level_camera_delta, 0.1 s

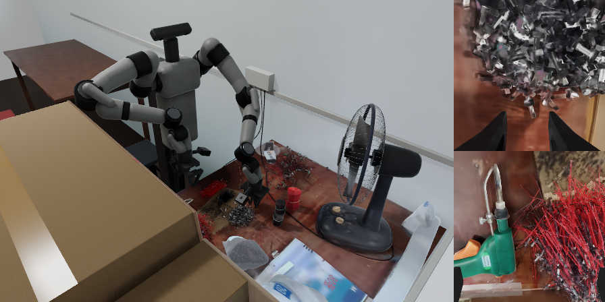R -155 763 922, 1 100 -4, 66 -4 -75, 89. L 113 918 945, 0 100 0, -77 -1 64, 28. Camera 942, 0 56 83, 100 0 0

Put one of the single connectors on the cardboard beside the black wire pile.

L500501501500499500501
